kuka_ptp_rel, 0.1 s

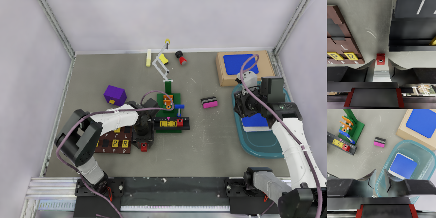R joints 1 59 55 -44 -18 -19, 271 -256 195, 63 33 -71, 46 -89 0, 30. L joints -39 96 55 -48 0 -40, 178 131 22, 0 -1 -100, 0 -100 1, 43. Camera -167 8 959, 49 4 -87, 1 -100 -4

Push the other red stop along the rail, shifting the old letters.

R: PTP_REL {A1 4.03, A2 0.35, A3 -2.99, A4 4.43, A5 0.02, A6 0.82}
R: GRIP(20.4)
L: PTP_REL {A1 0.19, A2 -0.86, A3 1.38, A4 -2.53, A5 -0.03, A6 -0.67}
L: GRIP(43.3)
